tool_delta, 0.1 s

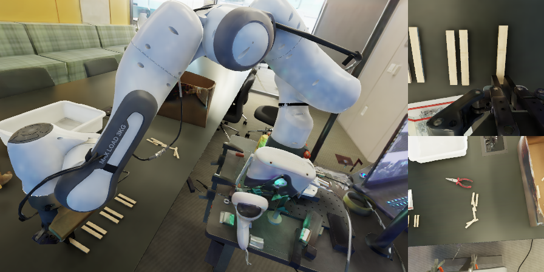R -286 579 327, 1 100 0, -40 0 -92, 9. Camera 599, 8 51 86, 99 -16 0

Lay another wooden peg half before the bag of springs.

R499503505500499499491
